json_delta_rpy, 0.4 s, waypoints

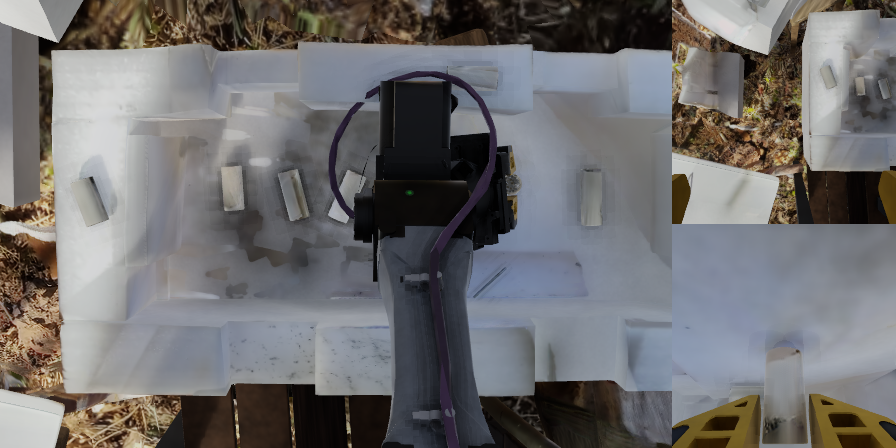R 398 -247 38, 6 -57 -82, 100 9 0, 20. L 275 201 389, 48 2 -88, 1 -100 -1, 93. Camera 442 -113 869, -10 3 -99, 0 -100 -3

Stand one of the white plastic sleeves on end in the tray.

{"right": {"position": {"x": -1.5, "y": 1.1, "z": -3.4}, "rotation": {"roll": 0.2, "pitch": -0.1, "yaw": 0.0}, "grip": 0.16}}
